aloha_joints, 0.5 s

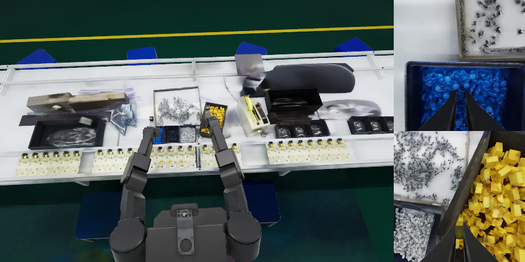R joints -50 4 23 -43 -27 -3 56, 678 -131 125, 53 19 -83, 16 -98 -12, 8. L joints 52 -10 -38 31 37 10 -54, 651 217 44, 38 1 -93, 0 -100 -1, 12. Camera 37 -40 1329, 43 -2 -90, -6 -100 0
[0.906, -0.177, -0.658, 0.546, 0.651, 0.170, -0.951, 0.12, -0.881, 0.066, 0.403, -0.747, -0.470, -0.045, 0.982, 0.08]

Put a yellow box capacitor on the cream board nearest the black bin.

[0.908, -0.174, -0.653, 0.535, 0.658, 0.161, -0.948, 0.00, -0.881, 0.077, 0.408, -0.749, -0.470, -0.044, 0.982, 0.00]
